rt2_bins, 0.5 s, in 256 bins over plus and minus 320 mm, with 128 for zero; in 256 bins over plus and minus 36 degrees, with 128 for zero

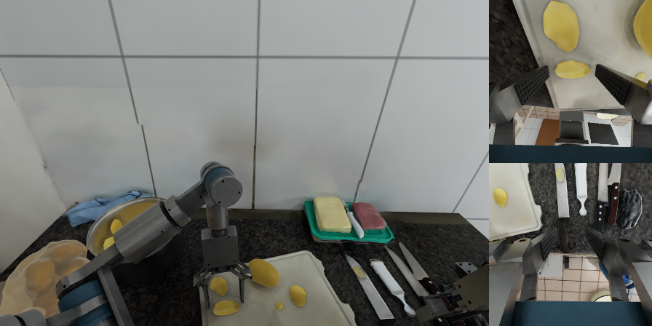R 289 -388 140, 26 0 -97, 0 -100 1, 52. L 388 48 24, -20 -4 -98, 16 -99 1, 80. Base. Camera 43 4 641, 87 -1 -50, -2 -100 0

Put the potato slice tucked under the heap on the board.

0 128 128 128 128 128 128 108 139 143 155 134 120 116 57 128 128 128
